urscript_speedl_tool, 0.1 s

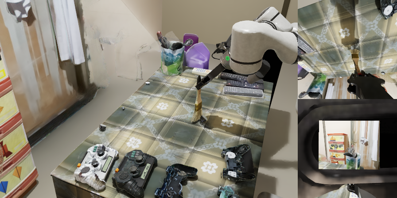R 339 489 1266, -94 27 19, 20 0 98, 66. L 188 477 874, -44 80 41, -64 4 -77, 19. Camera 634, 0 52 85, 100 0 0

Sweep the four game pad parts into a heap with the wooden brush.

speedl(in_tool([0.000, 0.000, 0.000, 0.00, 0.00, 0.00]), a=5) # right
rq_move(0) # right
speedl(in_tool([0.016, 0.001, -0.034, 0.05, 0.06, 0.01]), a=5) # left
rq_move(255) # left
